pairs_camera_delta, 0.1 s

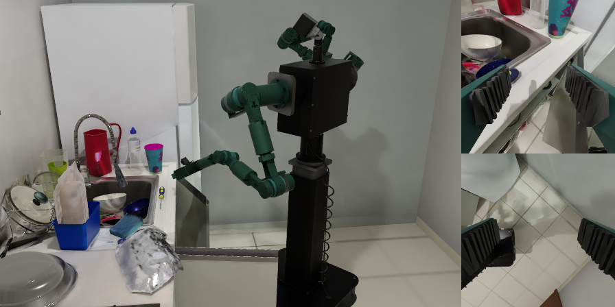R 469 -411 2505, -21 82 53, 68 -27 69, 80. L -226 89 1955, -60 25 76, 69 -32 65, 54. Base. Head 26 56. Camera 849, 0 -94 -34

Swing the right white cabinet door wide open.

R: position x=+1 y=+1 z=+1 rotation rx=-0.2 ry=+0.4 rz=-0.1 | L: position x=+27 y=+25 z=+24 rotation rx=-2.8 ry=+7.4 rz=-8.2 grip=-37 | base forward=+0 left=+0 turn_left=+0.0
